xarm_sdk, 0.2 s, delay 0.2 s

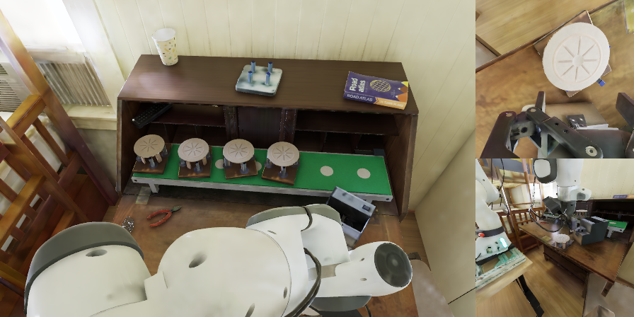R 235 -404 114, 24 10 -97, 56 80 22, 87. Camera -18 -202 947, 64 -1 -77, -6 -100 -4
arm.set_servo_cartesian([235.0, -404.1, 114.1, 166.9, 7.6, 143.1])
arm.set_gripper_position(843)

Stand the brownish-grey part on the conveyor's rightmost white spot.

arm.set_servo_cartesian([178.8, -402.4, 89.4, 164.4, 19.2, 160.2])
arm.set_gripper_position(850)
